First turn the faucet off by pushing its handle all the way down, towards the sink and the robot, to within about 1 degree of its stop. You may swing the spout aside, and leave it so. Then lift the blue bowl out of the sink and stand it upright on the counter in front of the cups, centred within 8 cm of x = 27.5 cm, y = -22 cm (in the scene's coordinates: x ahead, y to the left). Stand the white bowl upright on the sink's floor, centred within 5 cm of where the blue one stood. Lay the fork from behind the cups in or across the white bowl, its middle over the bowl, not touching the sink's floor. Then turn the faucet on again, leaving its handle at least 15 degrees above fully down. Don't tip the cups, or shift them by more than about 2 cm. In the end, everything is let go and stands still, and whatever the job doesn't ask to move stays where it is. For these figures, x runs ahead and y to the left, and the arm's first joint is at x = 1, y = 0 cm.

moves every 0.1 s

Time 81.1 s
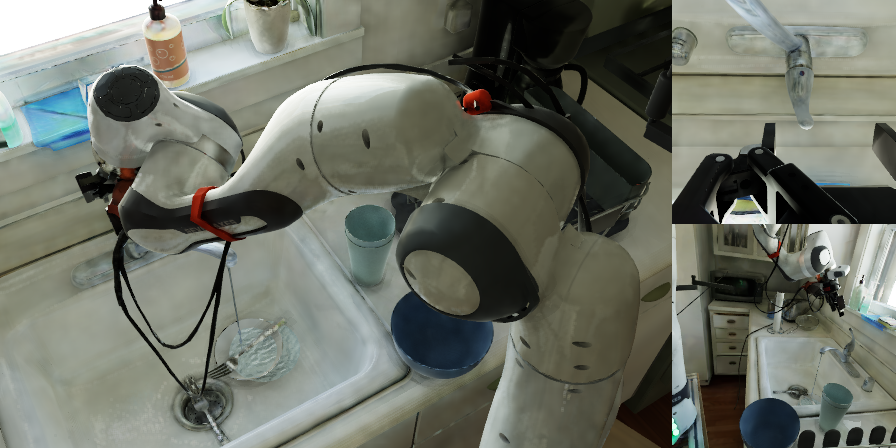C549 R423697441474586543415500448071e538614353

R502504493498501500517
R499507496498501500507
R498507497
R497505498
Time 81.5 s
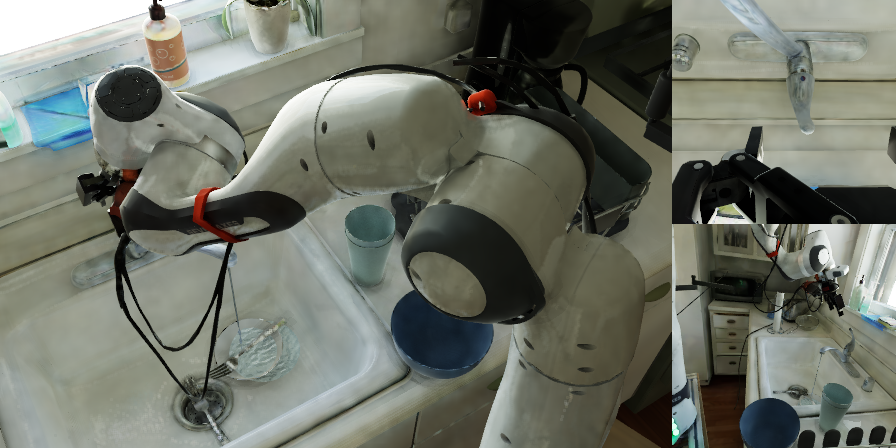C549 R425698440474587543414500448088e539614353

R497503499
R497502499
R497502500
R497502501
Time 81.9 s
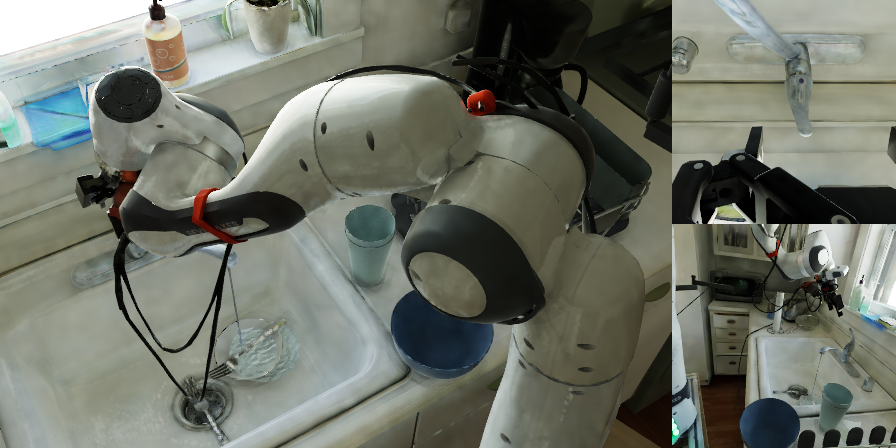C549 R424698439474587542414500448088e539614353

R498501501
R498500501
R498499501
R498499501
R498499502
R498499502
R498499502
R498499502
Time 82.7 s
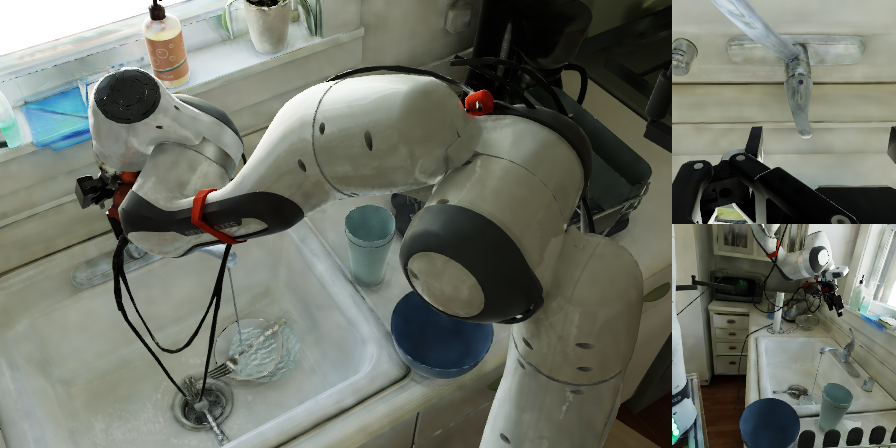C549 R424699439474587542414499449088e539614353

R498499501
hold
hold
hold
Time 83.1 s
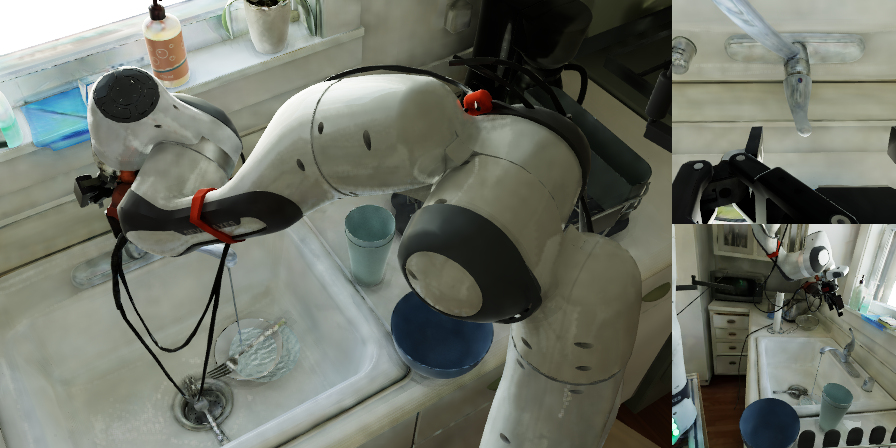C549 R424698440474587542414499449088e539614353

hold
hold
hold
hold
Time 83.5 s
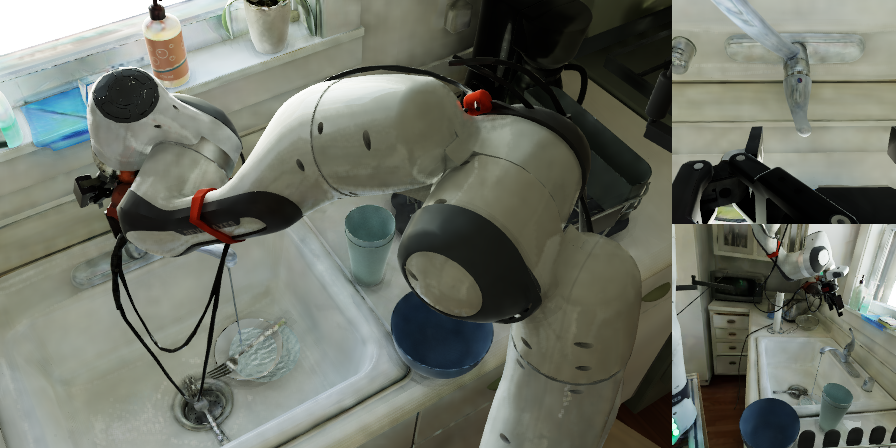C549 R424698440474587542414499449088e539614353

hold
hold
hold
hold
